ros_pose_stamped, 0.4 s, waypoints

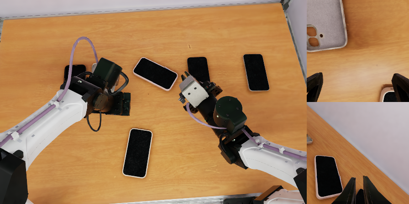R 366 -119 167, 90 41 -16, 43 -73 54, 10. L 334 109 67, 22 -11 -97, -15 -99 8, 89. Camera 58 -6 816, 35 -2 -94, -7 -100 -1
right_pose: {position: {x: 0.3656, y: -0.1193, z: 0.1668}, orientation: {x: 0.668, y: 0.367, z: 0.645, w: 0.049}}
right_gripper: {position: 0.0099}
left_pose: {position: {x: 0.3342, y: 0.1092, z: 0.0667}, orientation: {x: 0.990, y: -0.068, z: 0.115, w: 0.049}}
left_gripper: {position: 0.0894}

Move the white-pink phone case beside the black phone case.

right_pose: {position: {x: 0.3419, y: -0.0790, z: 0.2445}, orientation: {x: 0.483, y: 0.479, z: 0.729, w: 0.074}}
right_gripper: {position: 0.0000}
left_pose: {position: {x: 0.2706, y: 0.0723, z: 0.0735}, orientation: {x: 0.991, y: -0.082, z: 0.089, w: 0.061}}
left_gripper: {position: 0.0903}
